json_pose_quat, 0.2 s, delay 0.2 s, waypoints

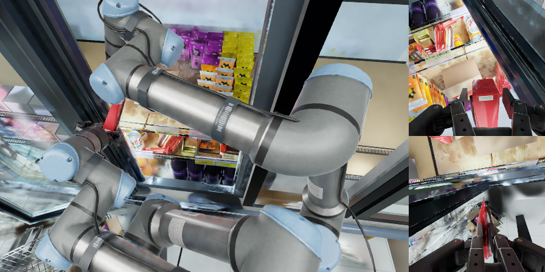R 478 267 352, 7 28 -96, -33 -90 -29, 11. L 395 319 278, 75 -1 -66, 32 88 35, 50. Camera -102 40 928, 56 -3 -83, -8 -100 -2
{"right": {"position": [0.478, 0.267, 0.352], "rotation": [0.146, -0.975, 0.169, -0.013], "gripper": 0.011}, "left": {"position": [0.395, 0.319, 0.278], "rotation": [0.403, 0.223, 0.882, 0.096], "gripper": 0.050}}

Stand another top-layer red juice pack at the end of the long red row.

{"right": {"rotation": [0.152, -0.974, 0.169, -0.012], "gripper": 0.000}, "left": {"position": [0.394, 0.319, 0.277], "rotation": [0.404, 0.223, 0.882, 0.097], "gripper": 0.087}}
